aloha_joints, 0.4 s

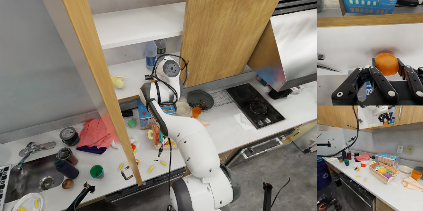R joints -4 18 10 -77 -1 140 -3, 814 78 542, 70 11 -70, -15 99 1, 45. Camera 91 159 1174, 62 -9 -78, -15 -99 0
[-0.062, 0.309, 0.181, -1.347, -0.009, 2.443, -0.046, 0.52]

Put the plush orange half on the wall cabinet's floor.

[-0.054, 0.311, 0.177, -1.351, -0.039, 2.462, -0.020, 0.82]
